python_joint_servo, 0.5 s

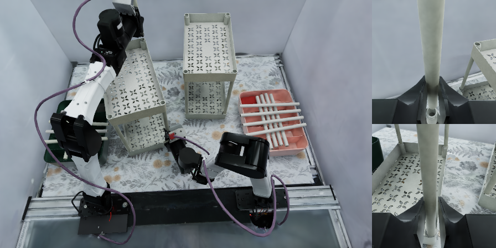R joints 70 110 35 81 47 -4, 262 50 128, 92 39 6, 39 -92 -1, 15. L joints -18 111 115 -3 -1 0, 573 127 407, 96 -29 1, -29 -96 -1, 13. Camera -173 -25 929, 49 0 -87, -4 -100 -2
right.servo_j([1.228, 1.923, 0.608, 1.407, 0.825, -0.064])
right.gripper.move(0.015)
left.servo_j([-0.310, 1.937, 2.000, -0.056, -0.010, -0.003])
left.gripper.move(0.013)

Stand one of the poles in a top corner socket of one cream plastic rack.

right.gripper.move(0.000)
left.servo_j([-0.312, 1.894, 1.806, 0.080, -0.037, -0.005])
left.gripper.move(0.000)
